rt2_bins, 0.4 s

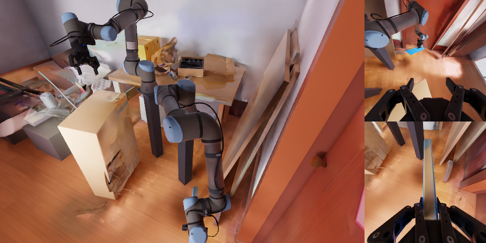R -365 -689 410, 33 36 -87, 67 -74 -5, 36. L -471 33 1133, -14 -63 -76, -91 -21 35, 88. Camera -721 -981 1541, 53 58 -62, 74 -67 0

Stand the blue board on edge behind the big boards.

0 160 94 65 126 127 93 254 128 128 128 128 128 128 0
